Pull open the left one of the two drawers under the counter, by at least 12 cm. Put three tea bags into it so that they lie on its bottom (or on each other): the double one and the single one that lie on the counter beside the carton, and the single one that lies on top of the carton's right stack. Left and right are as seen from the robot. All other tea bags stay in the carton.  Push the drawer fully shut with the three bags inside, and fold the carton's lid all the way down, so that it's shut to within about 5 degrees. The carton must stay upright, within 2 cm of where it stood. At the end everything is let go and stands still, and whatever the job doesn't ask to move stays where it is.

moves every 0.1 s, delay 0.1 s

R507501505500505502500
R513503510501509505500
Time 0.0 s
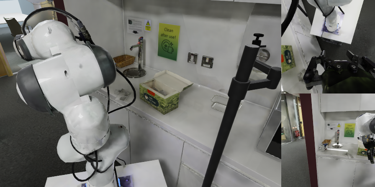C532 R419624432527593474411515458088e458549346

R527506520502519510500
R537509528503527514500
R545510533503534518500
R549511535504538520500
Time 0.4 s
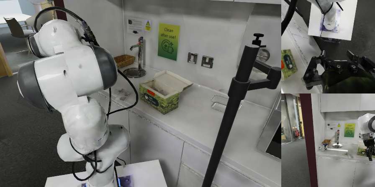C532 R427626439515595472404507473088e458549347

R550511535505540520500
R549511535505540520500
R549512532505540519500
R550514531506539519500
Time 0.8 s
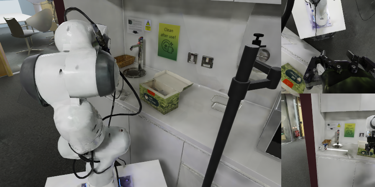C532 R444629450485596476401488511088e459549347

R554517528507539518500
R557520525508539517500
R561522519509538516500
R563524515510538516500
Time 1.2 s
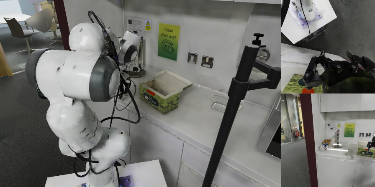C532 R462634458462592494416468544088e459549348

R566526510511537515500
R569528506513537514500
R573531500515535513500
R575533496516535512500
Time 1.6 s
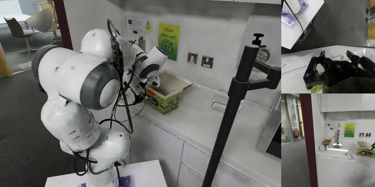C532 R483642462452585522444451567088e461549347

R575535490517534510500
R574537486517533508500
R571539480516532507500
R569540475516531506500
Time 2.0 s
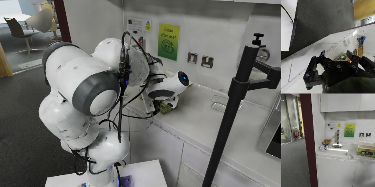C532 R506652459457574552476435572088e463549347

R566542469516530504500
R564543465515530502500
R560546460515529500500
R557547457514527499500
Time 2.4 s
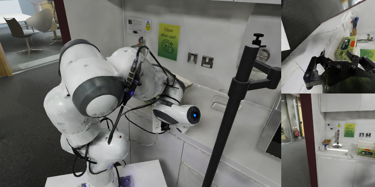C532 R526664449474560576502422562088e469549349

R555550451513526498467
R554550447512526497467
R557550445510525494470e542529680
R562554440507525492479e560549671
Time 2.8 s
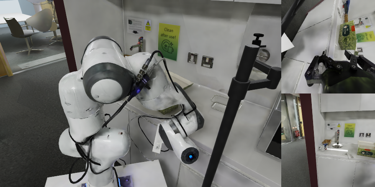C532 R538674437496543590521412543072e477549364

R557562439504523494488e573562642
R546572437500520498500e582570606
R530566448498513501500
R521547467499508501500
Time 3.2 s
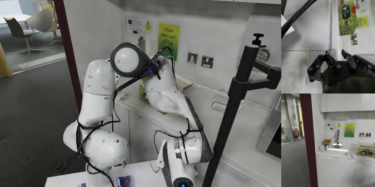C532 R553685422521534592524407529055e490558396

R516524486500503499500
R513509496
R511500500
R509497501
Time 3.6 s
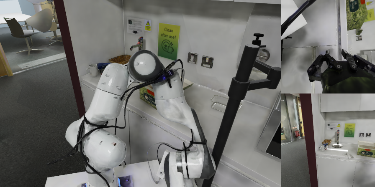C532 R555694416524536590527408530055e501569405

R508496500
R507497500
R505497500
R503498500
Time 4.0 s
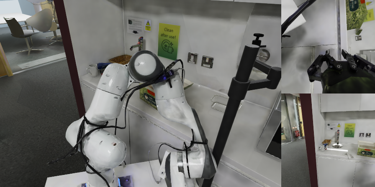C532 R557694416524535590526408529055e501569405

hold
hold
hold
hold
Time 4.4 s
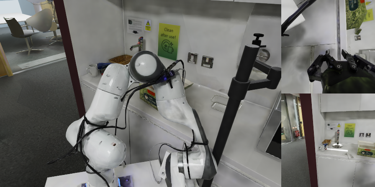C532 R558694416525534591525407528055e501569405

R503504509
R506509517
R509514525
R511518527
R512520524
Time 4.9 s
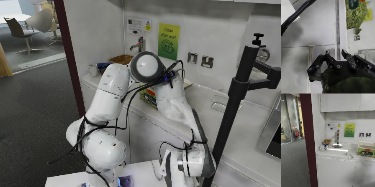C532 R559694422526532591524406526055e502570406

R514520520497500502500
R514519516497500503500
R514517513497500503500
R512515509497501504500
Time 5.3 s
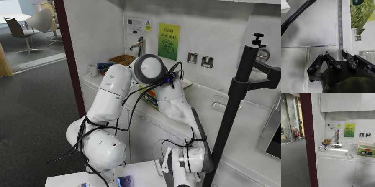C532 R563698429526531591522406526055e503573410

R512512509498501504500
R512509509499501504500
R512508508499501503500
R511509507499501503500
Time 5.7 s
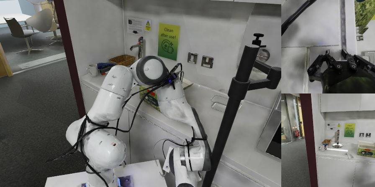C532 R565701431525532591522406527055e504576412

R509510505499501503500
R507514503499501504500
R505517501499501504500
R505515502499501504500
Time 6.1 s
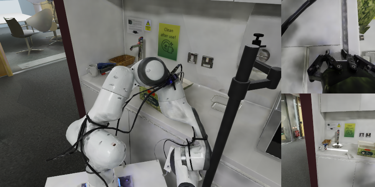C532 R566702432526532591522406527055e505577413

R505512502499500503500
R504509502499500503500
R504509502498500503500
R504509502498500503500
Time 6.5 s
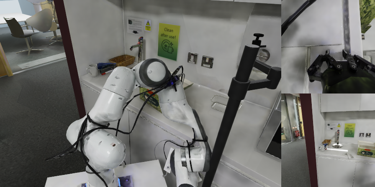C532 R567704432526532591523406526055e506579413

R504509502498500503500
R504509502498500503500
R504509502498500503500
R500510497498500503500
R495511492497500504500
R489512486497500504500
R484513480496500505500
R478514473494500506500
R472514467493500508500
R465514459489500510500
R460514454486500512500
R456513449483500515500
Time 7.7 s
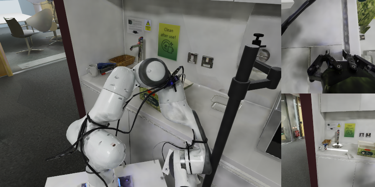C532 R563704428524534591525407528055e505577412

R454512446481501517500
R453510446480502517500
R453509446480502517500e471468486
R453507446480502517500e470468483
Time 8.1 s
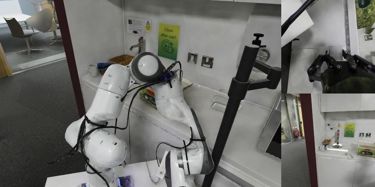C532 R553704417519547586534414539055e500572410

R453506446480502517500
R454504448481502516500
R456503450482503515500
R462503458485503513500
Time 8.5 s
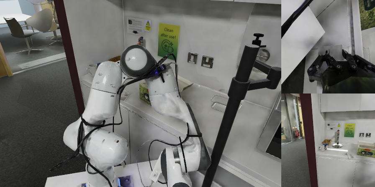C532 R542703405512561579544426551055e493564406

R469503466487502511500
R478503476491502508500
R485503484493501506500
R489503489494501505500
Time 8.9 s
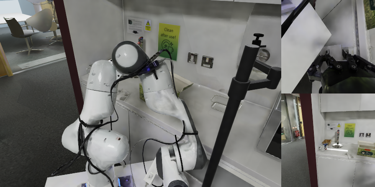C532 R536703397509568573550433556055e488561404

R490504491495501505500
R490504491495501505500
R490504491495501505500
R491504491496501504500
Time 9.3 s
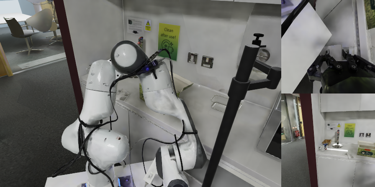C532 R536703397508569572551435556055e488560404

R491504491496501503500
R491504491496501503500
R491504491496500503500
R491504492496500503500
R491504492496500503500
R494493494496500503500
R496482496496500503500
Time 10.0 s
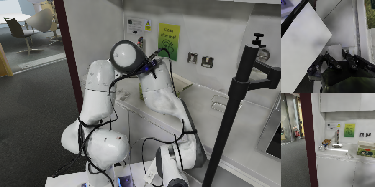C532 R535703397508569572551436557055e486559404

R499466503496500503500
R501453512498499502500
R499450527494493500500
R496451536489487499500
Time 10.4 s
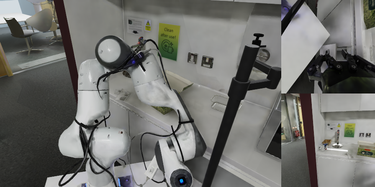C532 R537694396507572569551438560055e474557405

R493453543482480498500
R492453544476476496500
R493452545473474495500
R494450545472474493500
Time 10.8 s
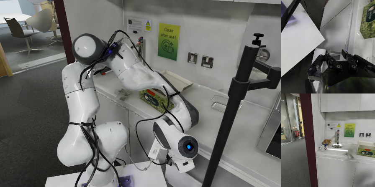C532 R535681409496580560537446575055e451561416

R494450544473474493500
R493451543474474493500
R490455542476473492500
R487459543478473492500
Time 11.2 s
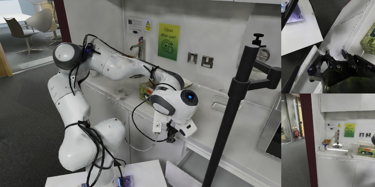C532 R534669422490593534510466594055e428574424

R482465542481472491530
R477471542482472490530e456523489
R471477544485471490527e457521483
R467482547487471491519
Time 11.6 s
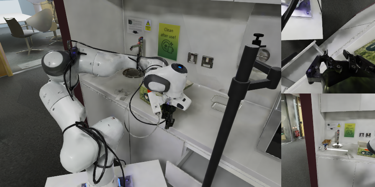C532 R529660435493599514481485597070e415582423

R463486552489472492510
R461489556491473493500
R457492562493475495500
R453493566495477497500
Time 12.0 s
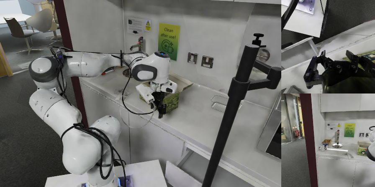C532 R519657450498600504456496590085e404587417

R449494571497478499500e487500484
R447495574498480500500e493495487
R445495578499482501500
R443496581500483502500
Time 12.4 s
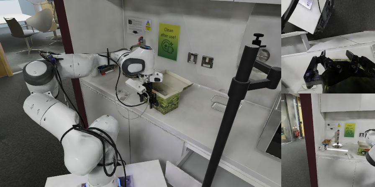C532 R506657469503600499437502577085e399589413

R442496583501483503500
R441495583501483504500
R441497582501482505500e518482507
R442500582501481505500e523481512
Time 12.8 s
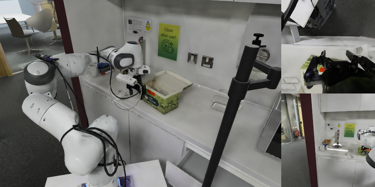C532 R491657491504600498424504564085e398590413

R446505579501480505500
R450508575501479505500
R457509564501480505500
R463510556501481505500
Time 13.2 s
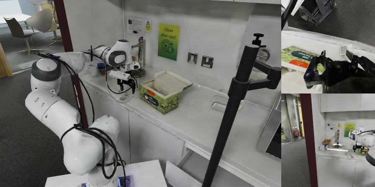C532 R476661512504600499413504549085e402589417

R471508543501484504500
R476506534501487504500
R482502523501491504500e514492508
R486500515501493504500e511491504
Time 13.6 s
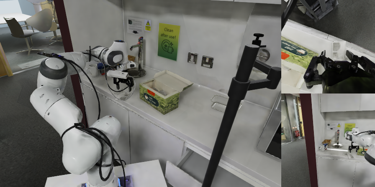C532 R470664523503600499407504537085e405591421

R488498509500495504500
R489497506500496504500
R489497505500496504500
R489497505500496503500
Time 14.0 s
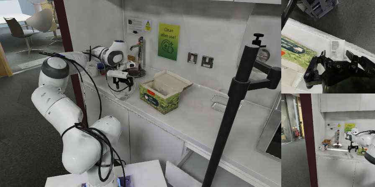C532 R469665525503600500406503535085e406590422

R491498503500497503500
R495498502
hold
hold
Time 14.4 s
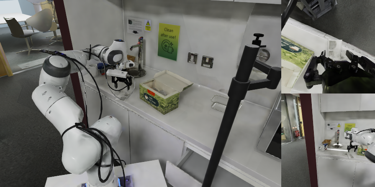C532 R467664526499600501405499532085e407588422

R502501498
R501502498
R501502499
R501501499
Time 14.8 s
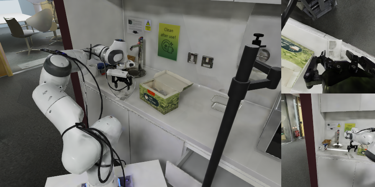C532 R467664526499600500405499532085e408588422

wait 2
R500510502
R498519504500501499500
R497530507
R498538510500503499500
R500539510501503499500
R501538509501504499500
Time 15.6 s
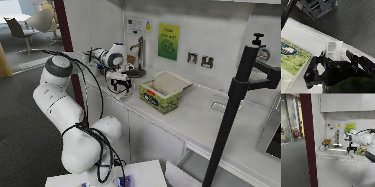C532 R465671527499600499405500531085e408590423

R502531508501504499500
R502525507502503499500e498512506
R502518506502503499500e499508504
R501514506502503500500
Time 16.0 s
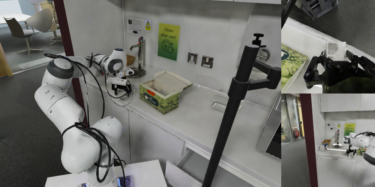C532 R465680527500600498405501531085e408593425

R501511504502504500500
R502511503502504501500
R502509503502504501500
R502507503502504501500
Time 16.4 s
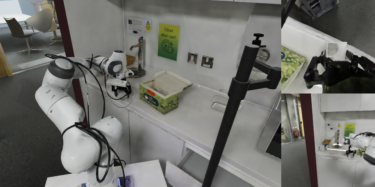C532 R465683528501600498405501530085e408594426

R502506503502504501500
R501505503502504501500
R502505502501503500500
R502504500
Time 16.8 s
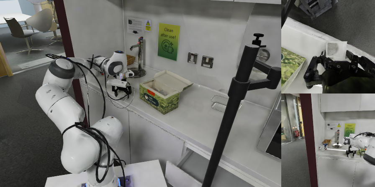C532 R465683529499600499405500532085e408594426

R502503500
R501502499
R501502499
R501502499
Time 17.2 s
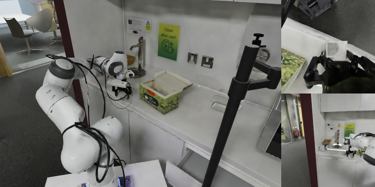C532 R465684529499600500406499533085e408594426

R501502499500500499460
R501502499500500499460
R500503499500500499460
R497504497499500500460
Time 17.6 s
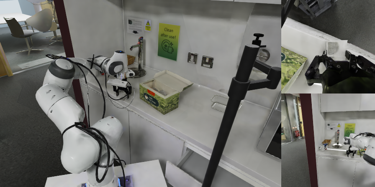C532 R467682529500600500406500534069e408594426

R495505497499499500460
R495505496499499500460
R495505496499499500460
R495505496
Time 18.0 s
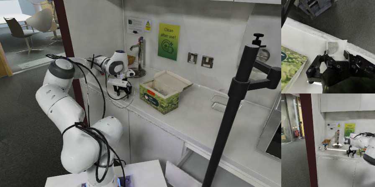C532 R467682529500600501406500535065e408594426

R495505496
R495505496
R495504496
R495505496
R495505496
R495505496
R495505496
R495505496
R495505496
R495504496
R495504496
R495492496
R495480496
R495457496
R495435496
R495419494
R495412492e519454483
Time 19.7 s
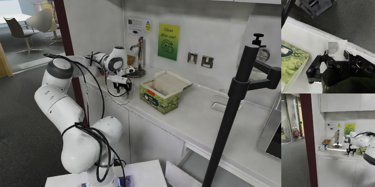C532 R467673530502600502406501534065e408592425

R504415484497502503490e523451481
R511421476497504504490
R528432461498507504490
R541443449498509504490
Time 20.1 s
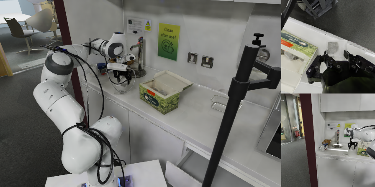C532 R471651528503600502407502537065e411583421

R550459437497509504490e517457470
R554474430497508504490e517459469
R555486427497506505490
R556494427498504505490
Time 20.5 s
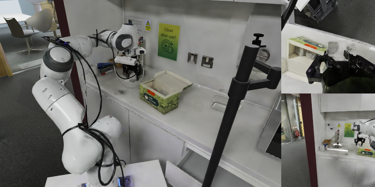C532 R489638513504600501412503548065e415575416

R559498429499503504490
R560501430499502503490
R560501431499501503490e524471479
R560500433499501503490e528471481
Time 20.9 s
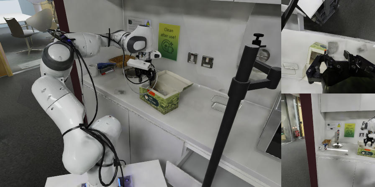C532 R509637493503600500417502555065e418569413

R561500434500501503490
R563501435500501504490
R565504436500501504490
R565506436500501504490
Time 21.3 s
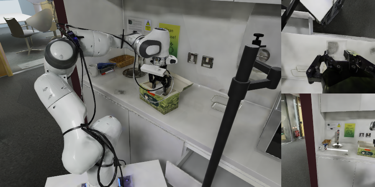C532 R528637474503600500420503560065e425565411

R565510438500500503490
R564513438500500503490
R560517438500499503490e554475484
R557521439500499503490e557476480
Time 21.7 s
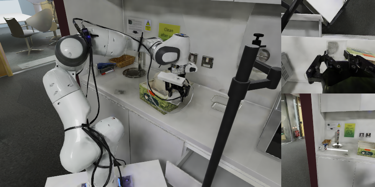C532 R549640454503600499424503565065e436561412

R547525437501499504490
R538528434502498504490
R525530428502498504490
R515533424501497503490
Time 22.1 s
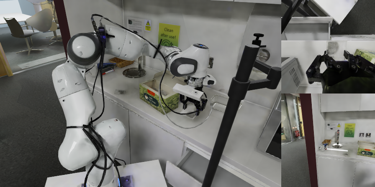C532 R564647434502600499426502568065e448556409

R507534420500497503490
R502536418500497502490
R499540430500497502490
R498544443500497502490
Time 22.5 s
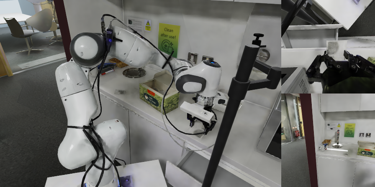C532 R568657410502600500428501570065e453554405

R498551463500496502490
R498556478501495502490
R499563491501495502490
R499562497502495503490
